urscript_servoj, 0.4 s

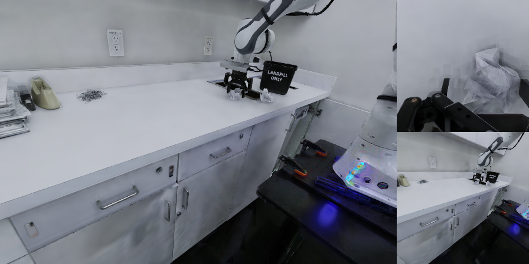R joints 4 22 -11 -118 3 140 72, 587 -68 19, -1 -2 -100, 99 16 -1, 86. Camera 28 756 327, 60 -63 -49, -67 -73 10
servoj([0.0752, 0.3894, -0.1865, -2.0663, 0.0516, 2.4491, 1.2491])
rq_move(7)

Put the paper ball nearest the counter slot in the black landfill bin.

servoj([0.0689, 0.4020, -0.1800, -2.0494, 0.0914, 2.4442, 1.2401])
rq_move(179)
